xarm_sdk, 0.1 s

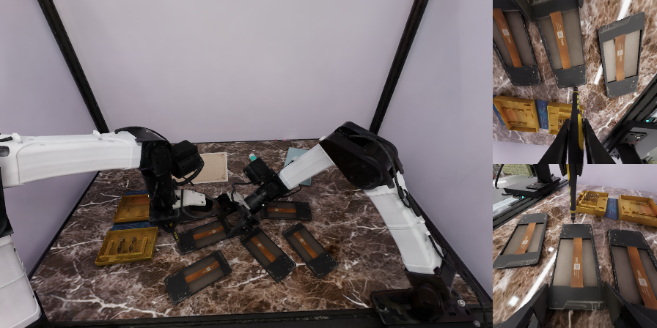R 277 24 15, -28 82 -49, 95 33 0, 73. L 225 164 106, 0 6 -100, -99 -15 -1, 15. Camera -183 1 622, 77 -7 -63, -10 -99 -1
right.set_servo_cartesian([277.2, 24.1, 15.3, 179.9, -60.5, 109.2])
right.set_gripper_position(660)
left.set_servo_cartesian([224.9, 163.5, 106.0, -179.3, 3.6, -81.2])
left.set_gripper_position(135)

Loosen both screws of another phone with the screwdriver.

right.set_servo_cartesian([277.0, 24.1, 15.5, 179.8, -60.5, 109.2])
right.set_gripper_position(556)
left.set_servo_cartesian([219.3, 159.7, 95.0, -179.7, 3.6, -54.4])
left.set_gripper_position(0)
